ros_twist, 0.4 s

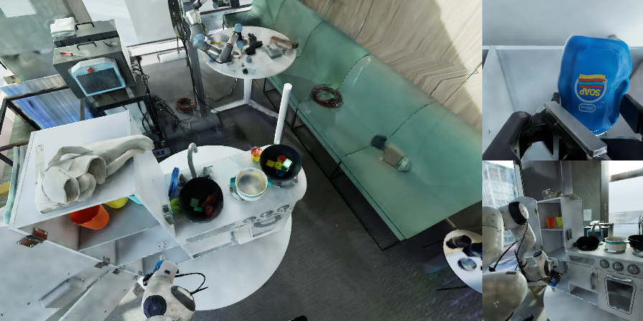R 568 253 186, 50 9 -86, -2 100 9, 65. Camera 298 -18 1284, 53 -19 -82, -33 -94 0

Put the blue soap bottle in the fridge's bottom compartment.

twist: {linear: {x: 0.114, y: 0.005, z: -0.061}, angular: {x: 0.02, y: -0.22, z: -0.23}}
gripper: {position: 0.024}
